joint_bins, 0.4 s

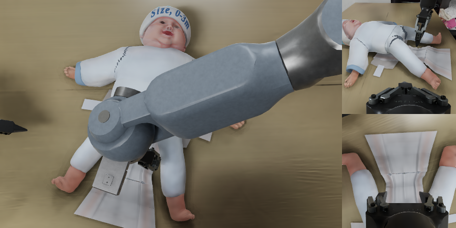R joints -145 -90 97 103 9 -31 -61, 304 116 73, 8 2 -100, 36 93 4, 70. L joints 130 16 -59 -77 -61 -33 68, 369 347 109, 0 -79 -61, -100 0 -1, 0. Camera 101 44 948, 33 -1 -94, -4 -100 0

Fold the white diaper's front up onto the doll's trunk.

115 124 136 128 95 126 100 173 136 125 116 128 132 131 130 0
